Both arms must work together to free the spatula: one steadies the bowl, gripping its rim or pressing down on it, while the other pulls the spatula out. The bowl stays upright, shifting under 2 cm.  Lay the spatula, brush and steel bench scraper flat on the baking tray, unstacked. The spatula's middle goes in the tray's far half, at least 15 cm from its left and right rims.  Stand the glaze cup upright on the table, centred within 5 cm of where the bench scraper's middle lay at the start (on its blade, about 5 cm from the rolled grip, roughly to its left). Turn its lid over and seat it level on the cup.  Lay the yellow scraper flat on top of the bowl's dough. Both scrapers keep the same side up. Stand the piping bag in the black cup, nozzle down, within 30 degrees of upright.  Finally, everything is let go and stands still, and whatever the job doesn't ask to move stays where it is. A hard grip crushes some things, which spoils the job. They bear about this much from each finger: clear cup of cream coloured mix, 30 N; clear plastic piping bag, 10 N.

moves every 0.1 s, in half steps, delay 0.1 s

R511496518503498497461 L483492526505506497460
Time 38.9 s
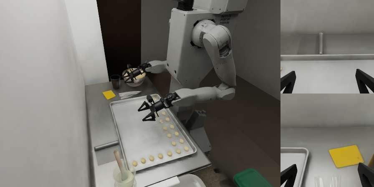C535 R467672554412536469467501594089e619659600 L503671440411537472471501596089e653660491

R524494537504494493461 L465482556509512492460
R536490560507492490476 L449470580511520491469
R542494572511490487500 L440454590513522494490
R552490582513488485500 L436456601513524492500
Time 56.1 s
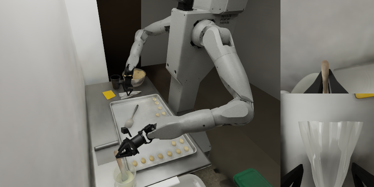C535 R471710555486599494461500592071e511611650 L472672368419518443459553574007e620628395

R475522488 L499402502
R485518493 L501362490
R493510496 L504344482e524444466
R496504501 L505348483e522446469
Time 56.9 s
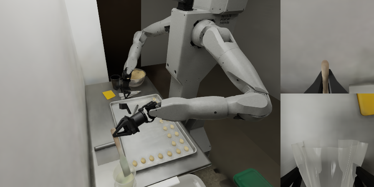C535 R467715553484599494460499592071e508613646 L473631366419517443459553574007e625612386

hold
hold
hold
hold
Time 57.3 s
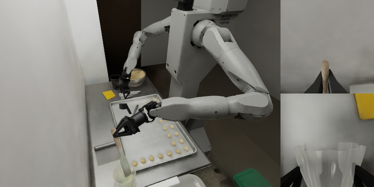C535 R465714552484598493461500592071e508613646 L473631366419517443459554574007e625611386

hold
hold
hold
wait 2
R500500500500498500482 L510510522491512495494
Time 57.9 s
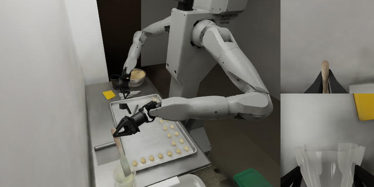C535 R465714552484598493461500592071e507613646 L473631366419517443459553574007e625611386

R500500500500498500482 L520518544482522490494
R500500500500498500492 L532530565474532483494
L536536570473536481494
L542542587467542479494
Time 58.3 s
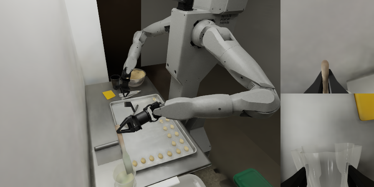C535 R466714552484598493460500592054e507613646 L477636377412518456477564573007e629604383

L545546594461546477494
R500490500 L549554602461550477494
R502480501 L548556599461550477494
R500466500 L546558599462548475494
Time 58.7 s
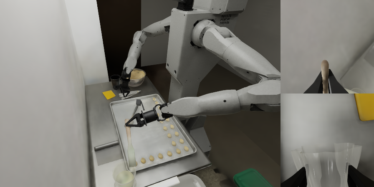C535 R465713552484598493460500592054e507612646 L485646398405525482511583555007e634593380

R500456500 L546560601464548476494
R498444499 L546560601463550478494
R494434498 L546564601463550478494
R494432498 L543566602465548478494
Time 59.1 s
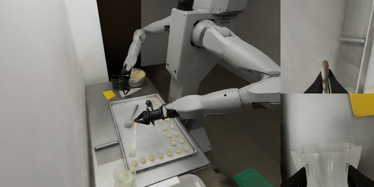C535 R466705552485599493460500592054e507609648 L496662419410542507542588521007e636590380

R496436499 L539564603466548481494
R498454499 L535566606466548481494
R498466499 L538572605467548479494
R499482502e491480503 L534570605466548481494
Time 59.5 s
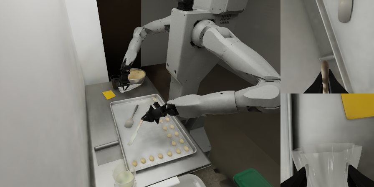C535 R466695552484598493460500592054e507605651 L507678439424561523558579480007e635597382

R500492500e489482501 L532570605468548481494e480586531
R492490498 L526564595471542485494e476586534
R495492496 L525562588477538486494
L522570568483528486494
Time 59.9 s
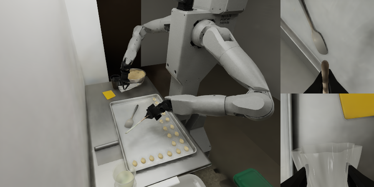C535 R466694553484599494460499591054e506602651 L515693458443577528556562445007e631612387

L507568544488518492494
L491568514492508499494
L494574504
L498560499
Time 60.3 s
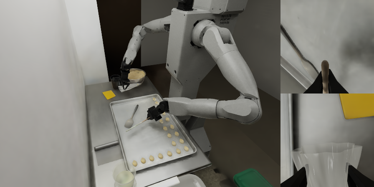C535 R466693553484599494460499591054e506602651 L517709466450582528552554434007e627623393

L500540500
L499516502
L499504502
hold
